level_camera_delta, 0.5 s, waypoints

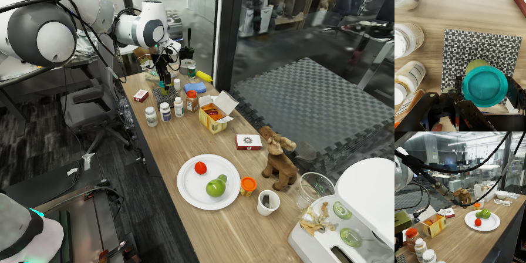R -154 538 824, 0 100 0, -45 0 89, 51. Camera 644, 0 72 69, 100 0 0

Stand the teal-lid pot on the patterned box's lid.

R502500500500500500532
